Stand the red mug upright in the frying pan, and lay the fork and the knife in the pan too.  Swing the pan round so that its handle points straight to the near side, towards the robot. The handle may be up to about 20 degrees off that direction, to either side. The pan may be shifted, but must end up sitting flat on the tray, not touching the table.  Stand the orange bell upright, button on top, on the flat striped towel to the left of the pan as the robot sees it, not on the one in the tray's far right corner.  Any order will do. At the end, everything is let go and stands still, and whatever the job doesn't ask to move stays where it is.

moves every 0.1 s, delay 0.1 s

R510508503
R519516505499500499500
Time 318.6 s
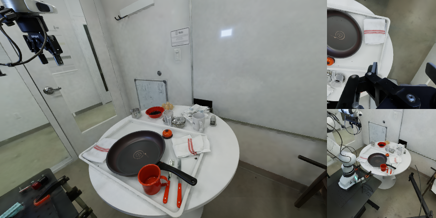C526 R388497385488598515407484533089e368431258

R538531511
R554542515498500498500
R566552519498500498500
R571556521497499498500
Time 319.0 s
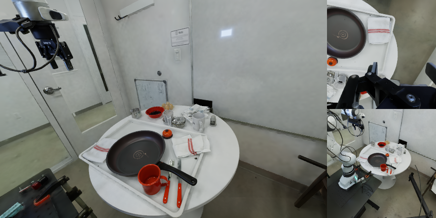C526 R399507388489598513407485534089e371430265

R572558522497499497500
R572557523497498497500
R572555525497498497500
R572552526497498497500
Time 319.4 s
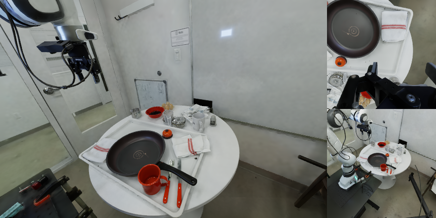C526 R419526392491599510407488535089e379429279

R574552528498499497500
R574552529498499497500
R575553529497498497500
R575554529497498497500
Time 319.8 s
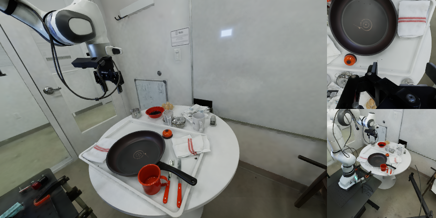C526 R439542397494600507407491536089e390433294

R576554530497498497500
R577555530497498498500
R577556530498498497500
R578556530498498497500
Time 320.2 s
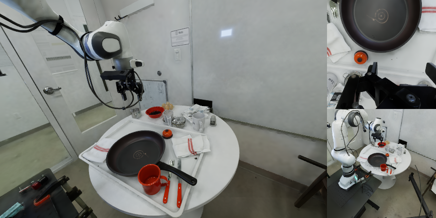C526 R459558403495600504407494536089e402442310

R577558530498498497500
R577559530497498497500
R571563529498498497500
R565567527498498497500
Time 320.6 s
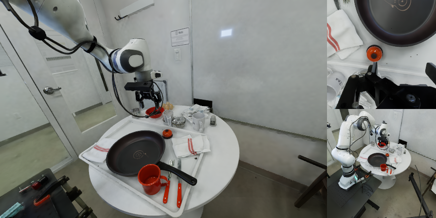C526 R479575408497600501407497536089e414456322

R551569523498498497500
R541570520499498498500
R529561516
R522552513
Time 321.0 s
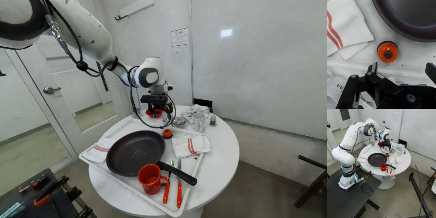C526 R489596411498600499407498536089e423472331

R517532511
R514514510
R512502508
R511496507
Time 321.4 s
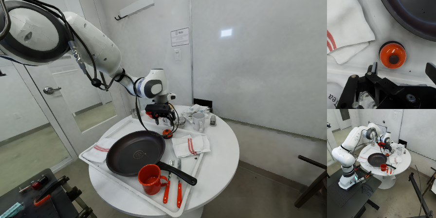C526 R491605413498600499407498536089e426481334

R509496505
R508497503
R507499502
R505501500
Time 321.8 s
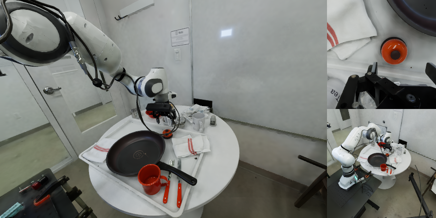C526 R492604414499600500406499535089e426481334

R502502500
hold
hold
hold
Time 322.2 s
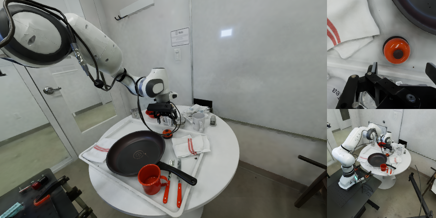C526 R493605414499600500406500534089e426482334

R498498500
R498498500
R498499500
R498499499
R498499499
R498499499
R498499499
R498499499
R498499499
R498499499
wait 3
R499507496
R498516493
R498526493
R499535494
R501536497
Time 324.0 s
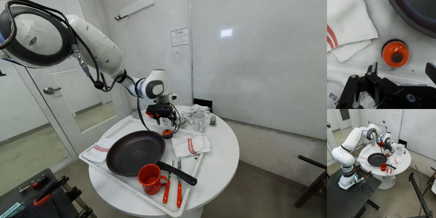C526 R491609412498600498406499534089e427484334

R504535500
R506531503503501498500
R508527505503501497500
R509526507503501497500
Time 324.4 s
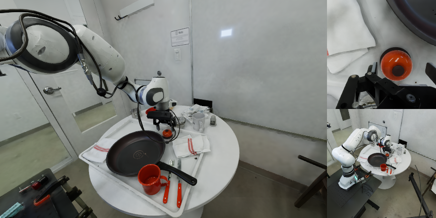C526 R490617410497600497406499534089e427488335

R509525507503501498500
R509520507503501498500
R509515508503501498500
R509510508503501497500
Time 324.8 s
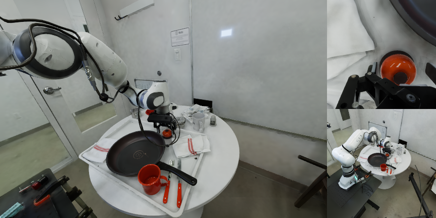C526 R490622410497600497406499534089e428491336

R509507508503501497500
R509506507503501498500
R509506507503501498500
R507506505502501498500
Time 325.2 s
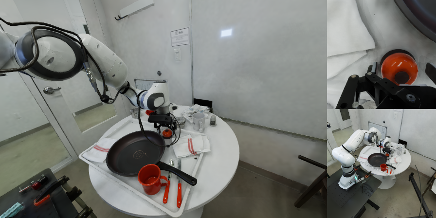C526 R491622411498600498406499534089e428492336

R505506503
R503504501
R502501500
hold
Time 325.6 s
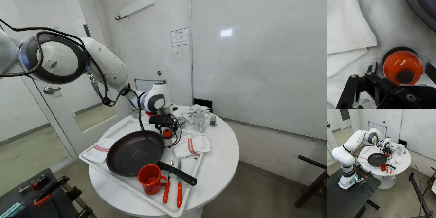C526 R492624412500600499406500535089e429494336

R500497500
R499498499
R499499499
R498499499
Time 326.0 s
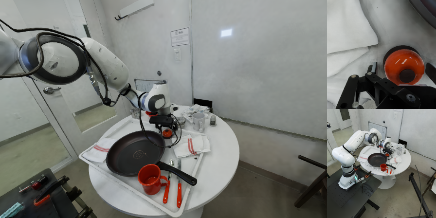C526 R493624413500600500406500535089e429494336

R498499499
R498499498
R498499499
R498499499
R498499498
R498499498
R498499498
R498499498
R498499498
R498499498
R498499498500500500460
R499498499500500500460
R499498499500500500460
R500497499500500500460
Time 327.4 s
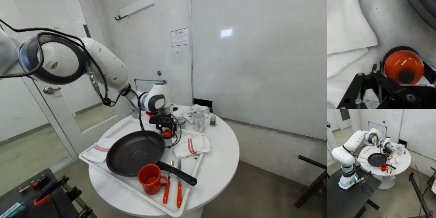C526 R492624412500600500406500535070e429494336

R500484499500500500460
R500471500500500500460
R500450500500500500460
R499435499
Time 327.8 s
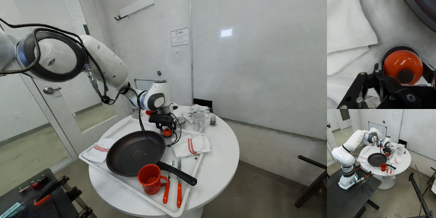C526 R493619413500600500406500535070e428489335

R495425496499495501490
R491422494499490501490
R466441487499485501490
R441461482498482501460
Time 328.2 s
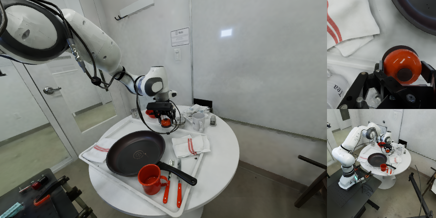C526 R492597414500600501405500530061e424476332

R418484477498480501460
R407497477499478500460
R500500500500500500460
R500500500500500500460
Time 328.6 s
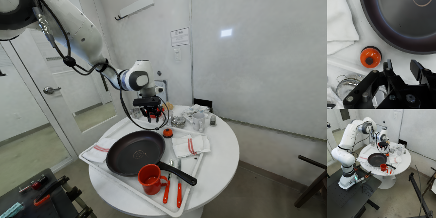C526 R469593409498600498401498515030e417464329

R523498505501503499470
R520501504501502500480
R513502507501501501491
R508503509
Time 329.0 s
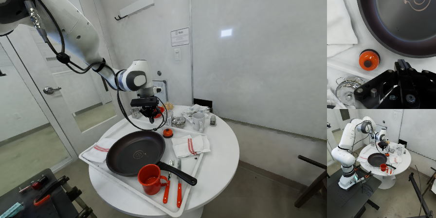C526 R473592408499600498402499518000e416462328

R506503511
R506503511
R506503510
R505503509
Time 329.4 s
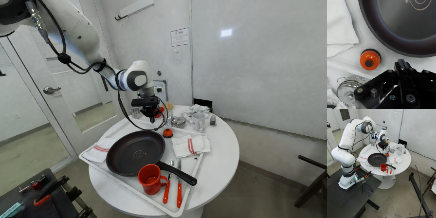C526 R474593409499600498402499518000e417463328

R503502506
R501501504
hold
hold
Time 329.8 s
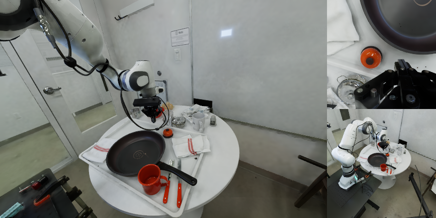C526 R475594411498600499402498518000e418465329

R499498499
R499498498
R499499498
R499499498
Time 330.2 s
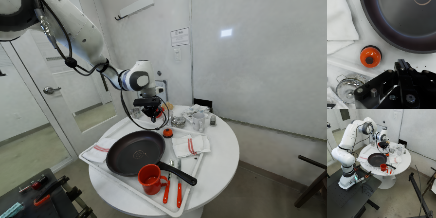C526 R475593411498600499402498518000e418465329

R508503500500502499540
R518508503500503499540
R528513506500505499540
R535518509500507499540
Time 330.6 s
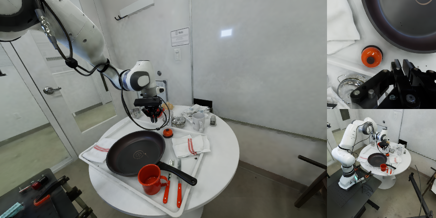C526 R477594411498600499402498519023e420467329

R539522511500508499540
R540525512500508499540
R537530512500508498540
R533534513500507498537
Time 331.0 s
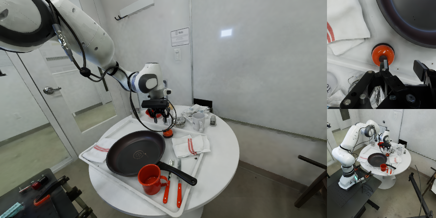C526 R487599412497600501403497525062e424475331

R524541511499506498527
R517546509499504498517
R511546508499503498507
R508543507499503498500
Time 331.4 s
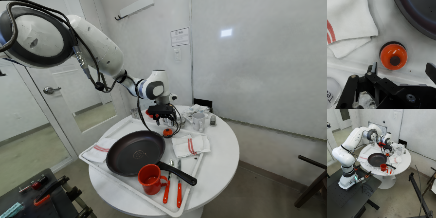C526 R492611414497600500404497527089e428485334

R508536507500503497500
R508529507501502497500
R509526507501502496500
R509524507501502496500
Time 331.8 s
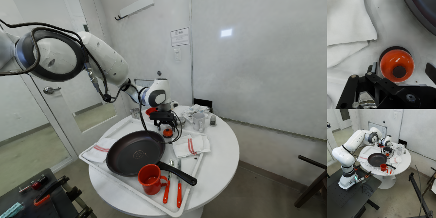C526 R491619413496600499404496528089e429492335

R509518507501502496500
R508512507502502496500
R508507506502502496500
R508504506502502496500
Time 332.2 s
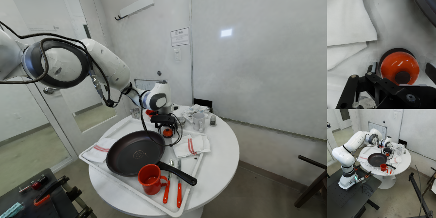C526 R492624414496600499404496528089e430496336

R507503505501502496500
R507504505501502496500
R506504503501502497500
R504504502500501497500
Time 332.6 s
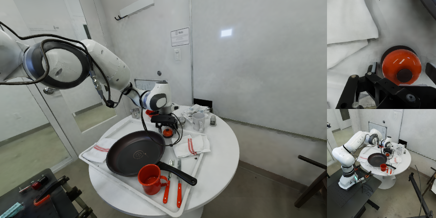C526 R493624415497600500404497529089e430497336

R502503501
hold
hold
hold
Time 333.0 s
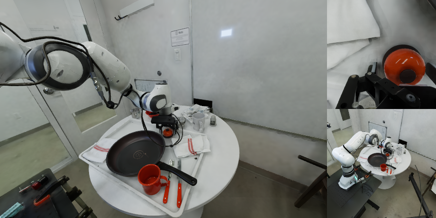C526 R493625415499600500405499530089e429498337

hold
R501499498
hold
hold
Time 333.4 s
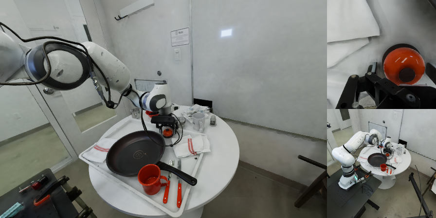C526 R494625415500600500405499530089e429498337

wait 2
R498499496
R497499493
R497499493
R497498493
R497498494500500500460
R498498494500500500460
R497498494500500500460
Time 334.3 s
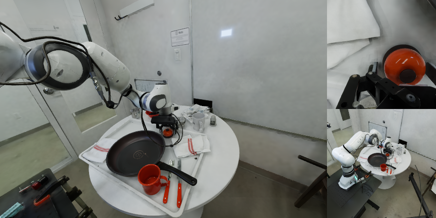C526 R494625415500600500405500530076e429497337

R497498494500500501460
R497499494500500501460
R497498495500500501460
R497498496500499501460
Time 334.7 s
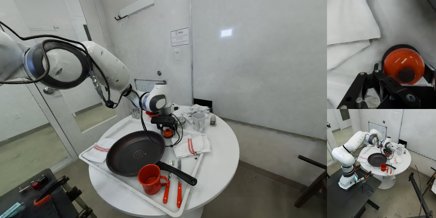C526 R494625414500600500405500530071e429497337

R498498498
R498498500
R499498502
R499498503
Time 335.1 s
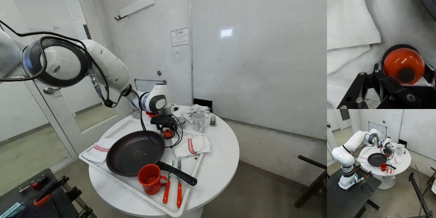C526 R493625413499600499405499530071e429496336

R500498503
R501498502
R501499502
hold
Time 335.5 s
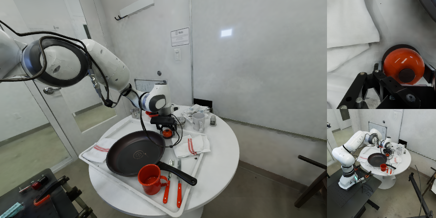C526 R493624413499600500404499529071e429495336

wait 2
R501499501
R501497501
R501495501
R501493501
R500489500
R499486499
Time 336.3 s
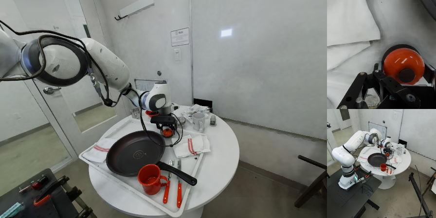C526 R494623414499600501404499529071e429494336

R498476498
R497467496
R496451495
R495437493
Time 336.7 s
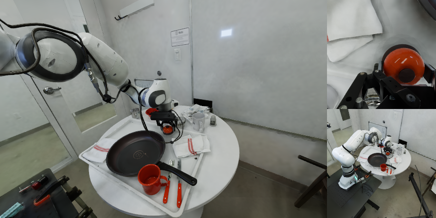C526 R495615416500600502404500529071e428489335

R484432490497494502490
R474432487497488502490
R448453481497485502490
R426474476497484502490
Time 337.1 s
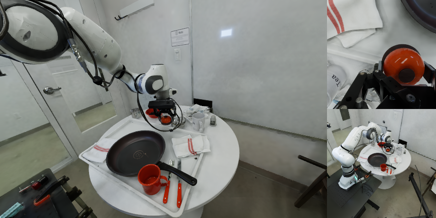C526 R491596416500600502402500520071e424476332

R410492471497484501490
R405501470498484500490
R405503470499484499490
R408500470500484499490
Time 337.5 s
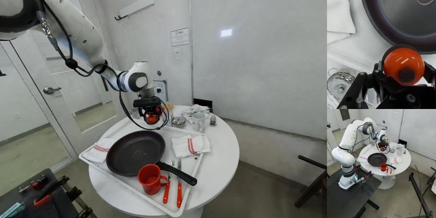C526 R465595411498600500400498503071e416462328

R411497470500484499490
R414496471500484499490
R416495472501485498490
R417496474501485498490
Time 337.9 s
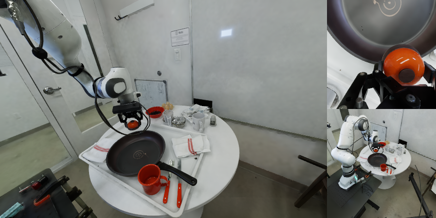C526 R440596406498600499401498487071e408454325

R417496475501485498490
R418496476501486499490
R420501478501487499490
R422505480501488499490
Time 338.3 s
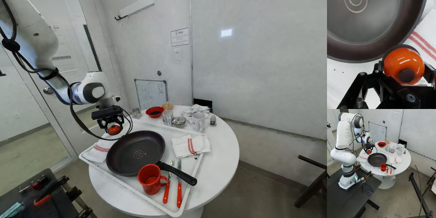C526 R410597398498600499406498466071e398448323

R440520484501491498490
R457534489501495498490
R480544496
R497552501
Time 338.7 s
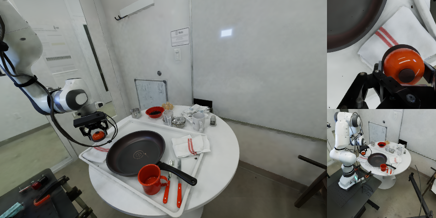C526 R391603393499600499410498456071e393448325

R507550505501503499490
R510545508501503499490
R509535512501503499490
R508528514501504498490
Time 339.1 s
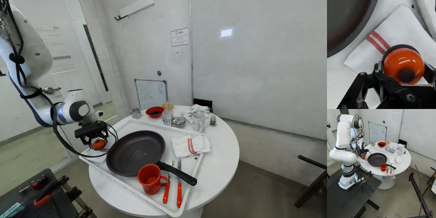C526 R391615390498600499411497455071e393454331

R507519515501504498490
R507512514501503498490
R507508513501503498490
R508506512501503498490
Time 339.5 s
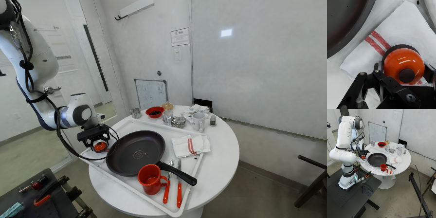C526 R391618392498600499411497455071e394457334

R508506511501503498490
R507506510501503498490
R506506508501503498490
R503506506
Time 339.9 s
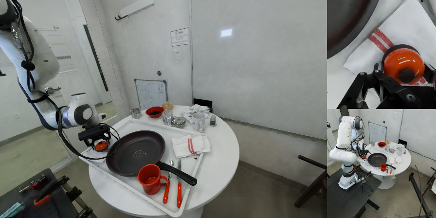C526 R392619393499600500410499457071e394458335

R501504503
R500502501
hold
R501498499
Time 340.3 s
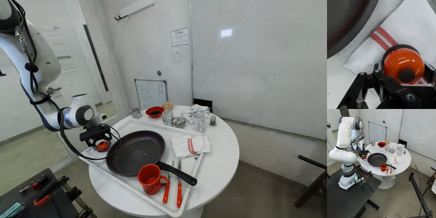C526 R393620394500600500409500458071e393460336

R501498499
R500498499
R500498499
R500498499
R500498499
R500498499
R500498499
R500498499
R500498499
R500498499
R500498499
R500498499
R500499498
R500499498
R500499497
R500500497
R500499498499500500518
R500499498499500500519
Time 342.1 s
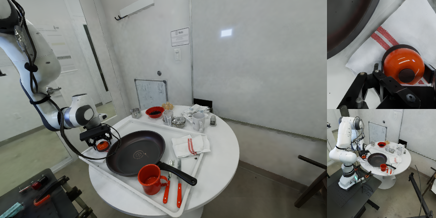C526 R393620394500600500409500458071e393459336

R500499499499500500519
R500500499499500500512
R500487498
R499475498
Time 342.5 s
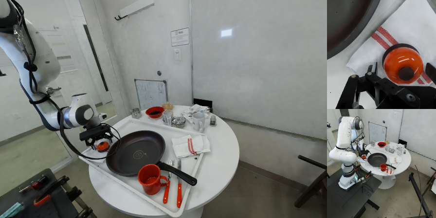C526 R393619395500600501409500458089e393458335

R499453498499499500500
R499434498
R509424487500496500500
R518421476500494500500
